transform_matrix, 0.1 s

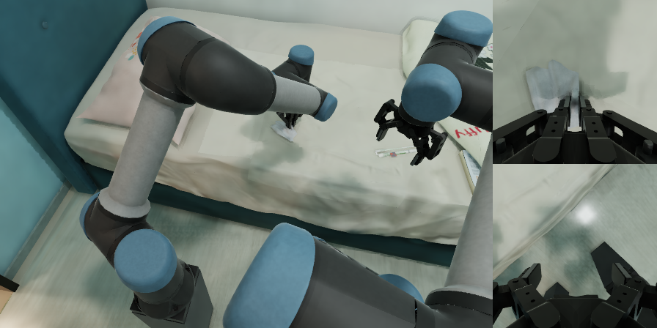R 323 -250 312, -2 -1 -100, -68 -74 2, 85. L 647 -6 27, 0 0 -100, 65 -76 0, 9. Camera -194 1 864, 59 11 -80, 19 -98 0
right matrix: 0.736 -0.677 -0.020 0.323 -0.677 -0.736 -0.011 -0.250 -0.007 0.022 -1.000 0.312; gripper: 0.085
left matrix: 0.763 0.647 0.000 0.647 0.647 -0.763 0.000 -0.006 0.000 0.000 -1.000 0.027; gripper: 0.009

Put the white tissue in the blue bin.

left matrix: 0.765 0.644 0.002 0.642 0.644 -0.765 -0.002 -0.001 0.000 0.003 -1.000 0.079; gripper: 0.000
